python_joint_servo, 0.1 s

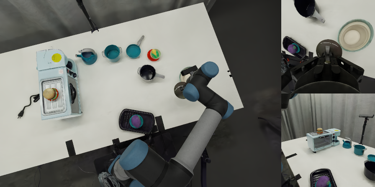R joints -239 -64 77 -92 -89 -64, 442 -458 194, -8 18 -98, 9 -98 -18, 13. Camera 368 -140 1138, 15 -5 -99, -34 -94 0
arm.servo_j([-4.166, -1.113, 1.342, -1.609, -1.548, -1.122])
arm.gripper.move(0.013)

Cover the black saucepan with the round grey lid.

arm.servo_j([-3.999, -1.128, 1.375, -1.628, -1.548, -1.121])
arm.gripper.move(0.000)
